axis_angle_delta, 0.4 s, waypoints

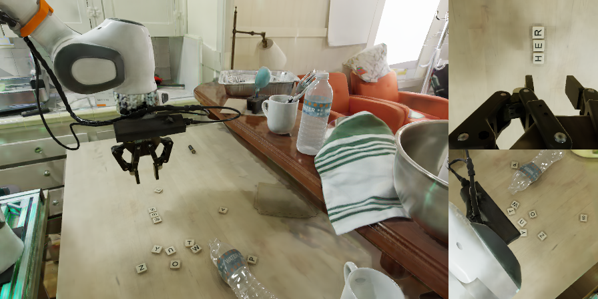R 359 -12 107, 1 0 -100, -100 0 -1, 42. Camera 280 -588 474, 40 79 -46, 90 -43 3

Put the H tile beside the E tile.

position: 0.3 -0.1 0.1; rotation: -0.58 0.81 0.04 0.5; gripper: 4.1
